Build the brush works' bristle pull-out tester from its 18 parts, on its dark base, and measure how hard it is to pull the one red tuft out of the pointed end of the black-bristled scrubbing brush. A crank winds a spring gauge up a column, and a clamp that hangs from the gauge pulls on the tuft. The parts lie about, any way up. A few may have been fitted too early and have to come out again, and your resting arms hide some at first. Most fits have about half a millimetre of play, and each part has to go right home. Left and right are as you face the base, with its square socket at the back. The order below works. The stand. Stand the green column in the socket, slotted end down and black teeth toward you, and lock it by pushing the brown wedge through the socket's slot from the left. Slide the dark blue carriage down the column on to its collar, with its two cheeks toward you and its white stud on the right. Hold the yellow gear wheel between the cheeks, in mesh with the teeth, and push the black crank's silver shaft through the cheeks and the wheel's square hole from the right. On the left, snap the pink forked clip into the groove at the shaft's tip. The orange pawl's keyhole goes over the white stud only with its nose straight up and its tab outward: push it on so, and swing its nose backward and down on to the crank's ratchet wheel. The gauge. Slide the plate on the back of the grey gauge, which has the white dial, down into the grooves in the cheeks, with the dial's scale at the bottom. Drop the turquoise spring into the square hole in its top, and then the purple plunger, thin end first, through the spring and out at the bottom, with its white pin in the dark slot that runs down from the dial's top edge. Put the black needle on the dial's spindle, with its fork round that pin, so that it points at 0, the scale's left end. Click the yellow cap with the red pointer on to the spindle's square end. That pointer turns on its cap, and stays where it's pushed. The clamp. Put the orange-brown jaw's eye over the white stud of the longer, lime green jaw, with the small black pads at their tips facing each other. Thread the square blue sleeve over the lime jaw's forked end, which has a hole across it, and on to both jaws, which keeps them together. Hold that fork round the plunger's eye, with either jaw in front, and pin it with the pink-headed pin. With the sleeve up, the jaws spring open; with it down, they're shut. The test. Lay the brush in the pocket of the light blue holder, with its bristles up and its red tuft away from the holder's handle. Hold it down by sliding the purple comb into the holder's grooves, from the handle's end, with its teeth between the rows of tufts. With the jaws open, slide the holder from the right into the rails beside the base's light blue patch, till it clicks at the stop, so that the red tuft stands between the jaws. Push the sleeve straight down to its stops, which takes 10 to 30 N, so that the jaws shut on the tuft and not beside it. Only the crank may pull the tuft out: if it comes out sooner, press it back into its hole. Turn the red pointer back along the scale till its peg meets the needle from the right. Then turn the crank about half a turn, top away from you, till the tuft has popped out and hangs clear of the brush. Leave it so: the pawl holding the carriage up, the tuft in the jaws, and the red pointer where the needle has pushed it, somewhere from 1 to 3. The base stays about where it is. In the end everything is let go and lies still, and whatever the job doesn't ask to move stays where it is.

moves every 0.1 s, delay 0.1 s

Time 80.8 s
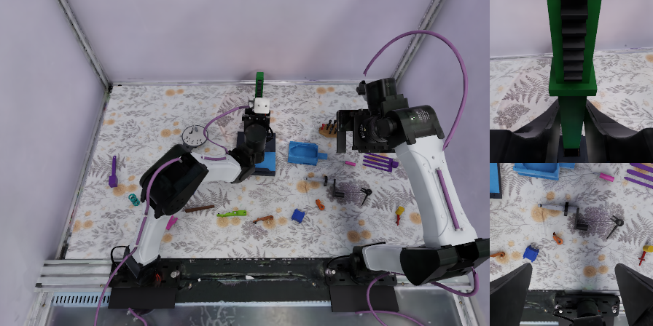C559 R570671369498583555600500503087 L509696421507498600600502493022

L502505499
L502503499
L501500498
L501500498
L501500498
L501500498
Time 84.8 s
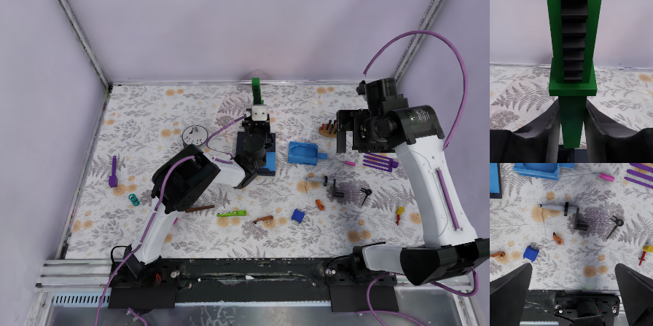C559 R570671369498583555600500503087 L510697422504485599600492495022

L497546497488501512490
L500500500500500500490
hold
L500502500
L500502500
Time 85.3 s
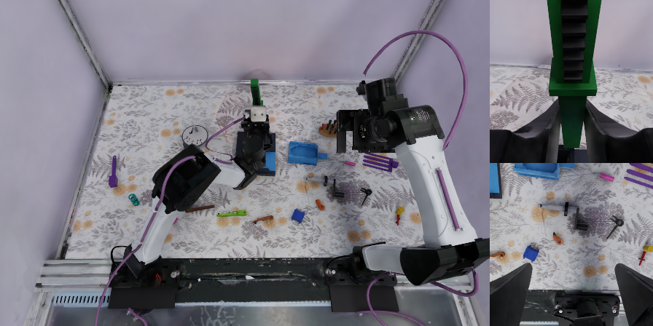C559 R570671369498583555600500503087 L509697421503484599599491495022

L501500501502500498490
L501498501506499494490
L501498500502500498490
L501498500497501503490
L502499499491501509490
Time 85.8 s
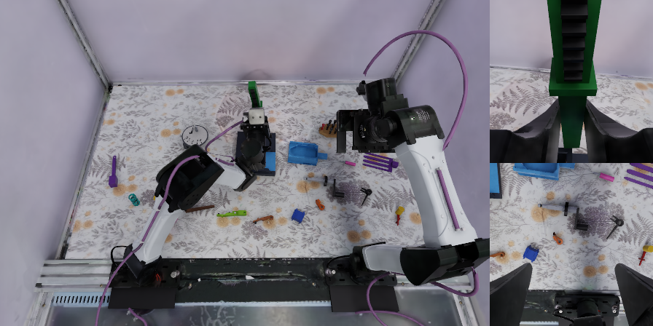C559 R570671369498583555600500503087 L509697421502480598599487495022

L501499498488502512490
L501500498489502512490
L500500498491501509490
L500502499494501506490
L499504499495500505490
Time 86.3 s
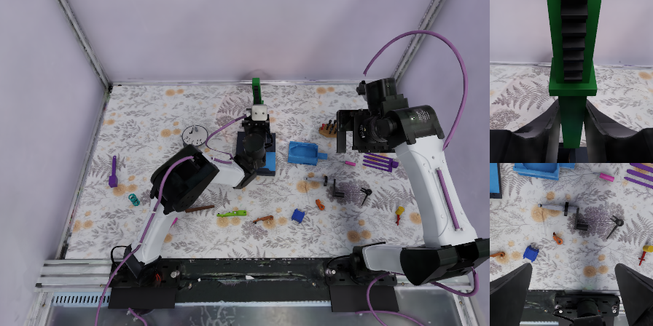C559 R570671369498583555600500503087 L510697421504487599600493495022

L499504499495500505490
L499504499495500505490
L499504499495500505490
L499504499495500505490
L499504499495500505490
L499504499495500505490
L500504499496500504490
